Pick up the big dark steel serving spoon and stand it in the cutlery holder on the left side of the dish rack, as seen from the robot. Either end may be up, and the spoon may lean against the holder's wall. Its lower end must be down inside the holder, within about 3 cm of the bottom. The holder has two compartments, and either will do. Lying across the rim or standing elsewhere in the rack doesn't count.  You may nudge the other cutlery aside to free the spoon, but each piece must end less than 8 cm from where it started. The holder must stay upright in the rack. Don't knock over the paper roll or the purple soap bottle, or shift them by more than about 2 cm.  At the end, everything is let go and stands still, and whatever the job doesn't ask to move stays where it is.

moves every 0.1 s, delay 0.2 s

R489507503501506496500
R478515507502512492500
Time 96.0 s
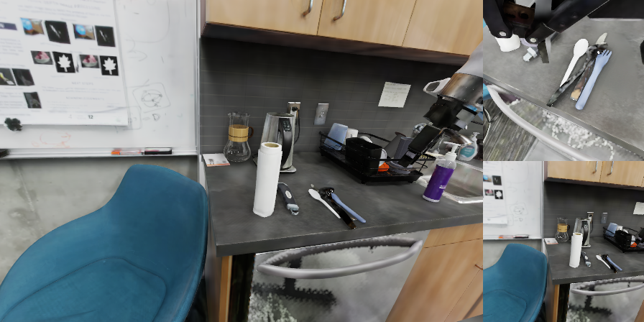C522 R605547371471595510427484434088e658456254

R468523510503518488500
R465529511504520486500
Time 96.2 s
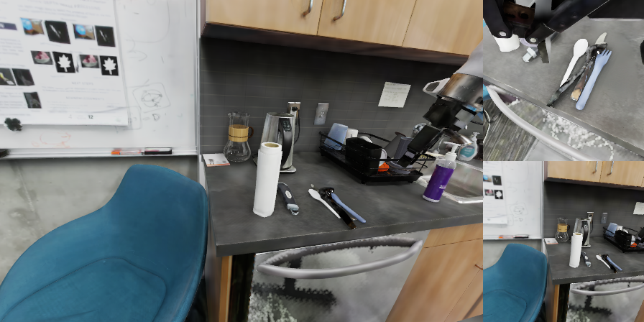C522 R602548372474596512422487438088e656455255

R466533510505521485500
R469535509505521485500
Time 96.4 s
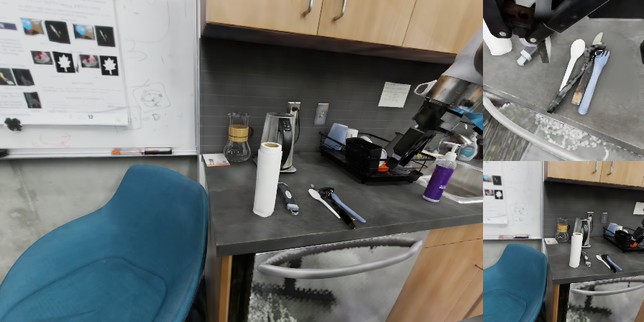C522 R597551372479597515418491444088e653453257

R471536506506522486500
R472538503507522487500
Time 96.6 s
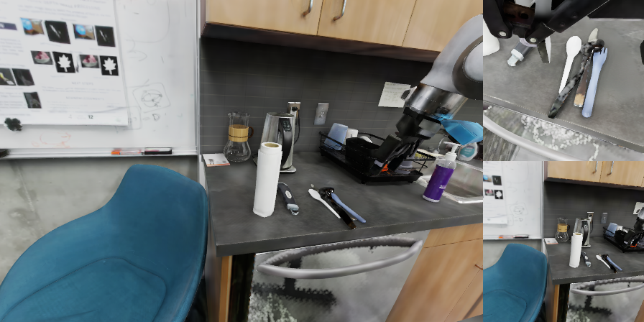C522 R591556373488598519412499453088e646450260

R482527503505516491500
R485527500505514492500
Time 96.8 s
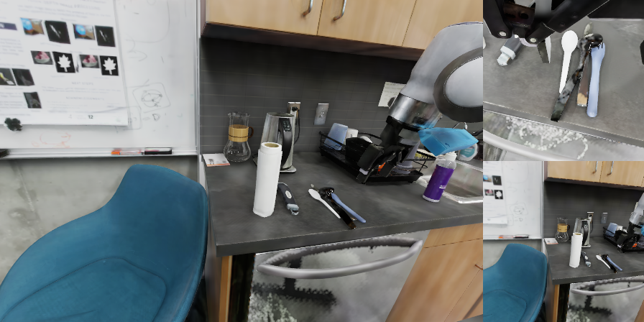C522 R587561373498597522408507463088e640448264

R489524501506513493500
R490523502506513493500
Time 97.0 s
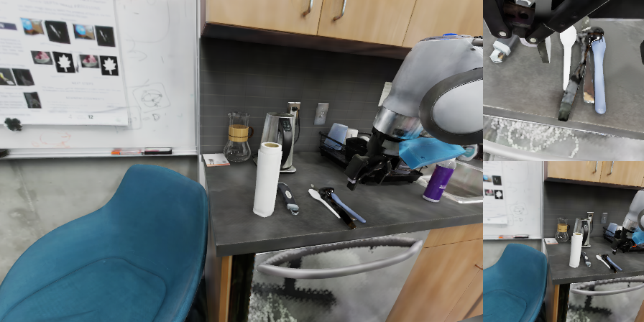C522 R584566371504597524406511469088e635447267

R491517502505510495500
R493516503504509496500
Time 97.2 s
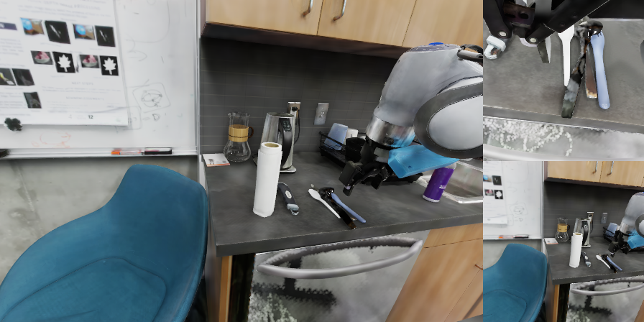C522 R583569371509596526404516476088e631447269

R495513506504508497500
R496512508504507497500
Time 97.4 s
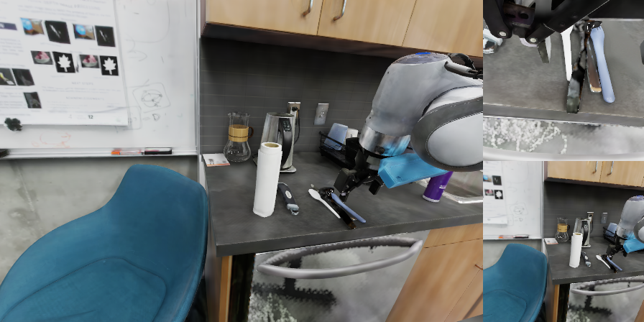C522 R582573370513595527404519480088e628447270

R496511508504506498500
R495509508503505498500
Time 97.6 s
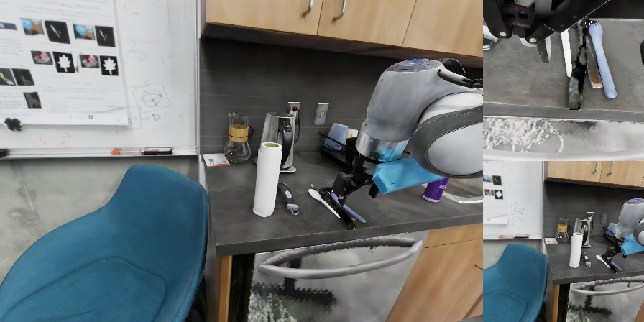C522 R582575370516595528404521484088e626447272

R495508507503505498500
R495508507503505498500
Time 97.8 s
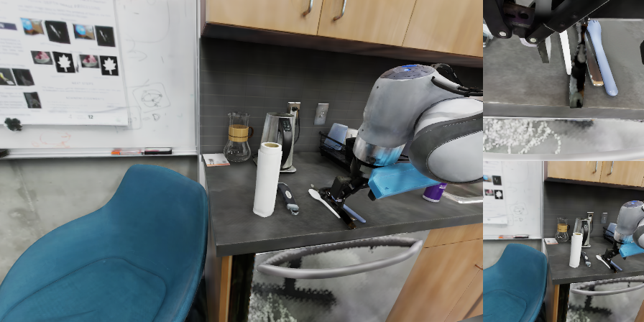C522 R582576370517594529403522487088e625447274

R495508507503505498500
R496506506502504499500
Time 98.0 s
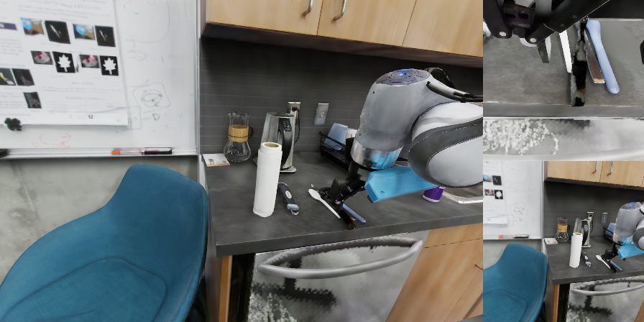C522 R581578370519594530403523489088e624447275

R496503507
R496500507
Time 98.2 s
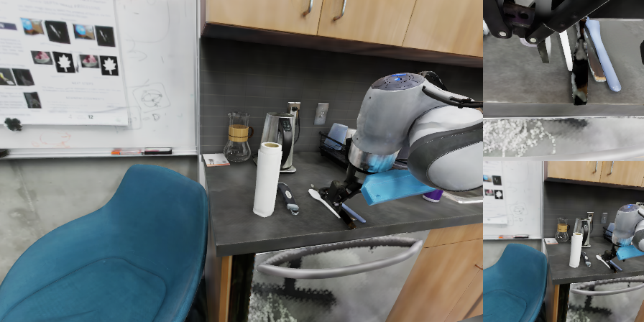C522 R581579370521593530403524491088e623447277

R497498507
R497498506
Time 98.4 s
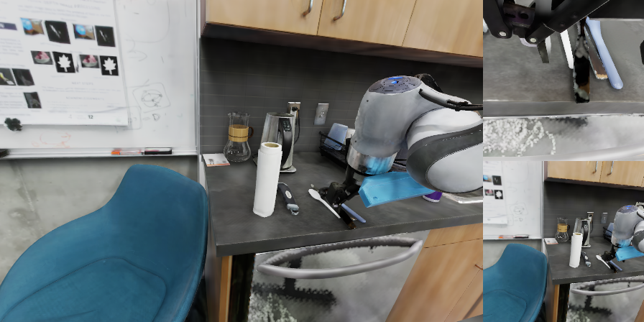C522 R581580370521593530403524492088e623447277

R497498506
R498498505
